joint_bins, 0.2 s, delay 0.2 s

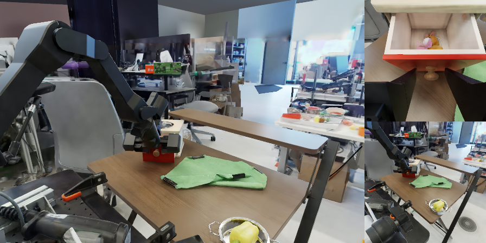R joints 18 133 79 3 -14 -17, 502 208 54, 51 42 -75, 64 -77 0, 47. Camera 89 -367 368, 66 70 -28, 73 -69 0

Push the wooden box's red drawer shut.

129 132 137 124 129 129 142
